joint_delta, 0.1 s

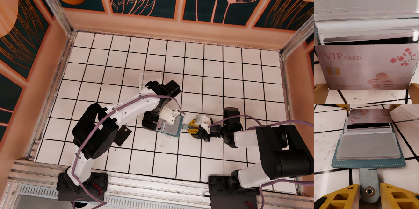R joints 7 98 19 23 -59 -52, 235 -140 17, 20 88 -44, 97 -24 -3, 20. L joints -46 124 94 -64 -4 59, 281 30 32, 1 9 -100, -96 27 2, 84. Camera 17 12 868, 36 0 -93, 2 -100 1

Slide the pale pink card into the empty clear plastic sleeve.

R500500500500500500498 L495500499506500495498
